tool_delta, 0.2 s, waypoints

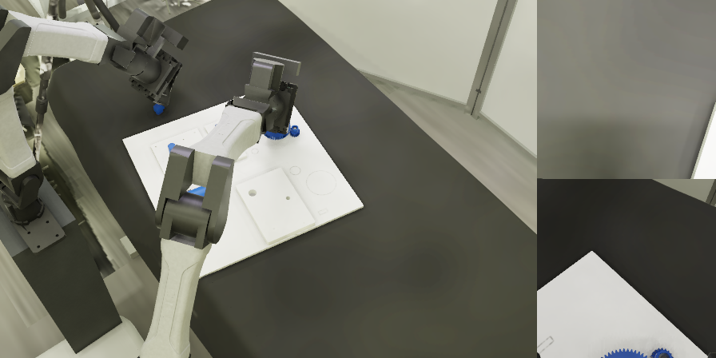R 17 1031 889, 24 64 73, 95 0 -31, 29. L -238 1060 978, 36 84 41, 75 0 -66, 28. Camera 1098, 0 81 58, 100 0 0

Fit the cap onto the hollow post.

R492500503500499500471 L485500504500496500499
